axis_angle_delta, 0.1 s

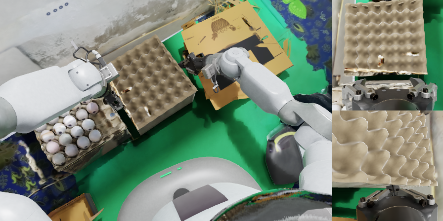R 605 -185 125, 51 50 -70, 73 17 66, 0. L 515 93 292, 18 -17 -97, -97 -22 -14, 97. Camera 135 46 1245, 26 -10 -96, -36 -93 0

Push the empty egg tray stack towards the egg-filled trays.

right position: -0.3 0.7 -0.1; rotation: 0.60 0.15 0.79 0.7
left position: -0.2 0.1 -0.1; rotation: 0.98 0.10 -0.15 0.4
